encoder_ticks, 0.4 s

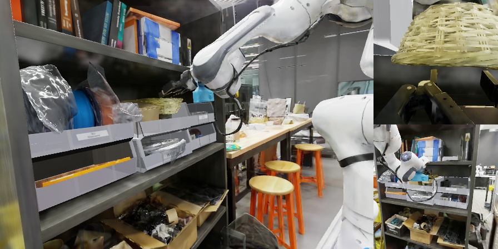R joints 67 -23 -52 -145 14 203 -31, 621 108 669, 89 28 -36, -31 95 -1, 60. Camera -25 541 624, 76 -64 -11, -65 -76 -5
2814,1789,1455,394,2210,4355,1700,60

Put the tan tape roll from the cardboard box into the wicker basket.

2563,1671,1695,292,2266,4292,1665,60
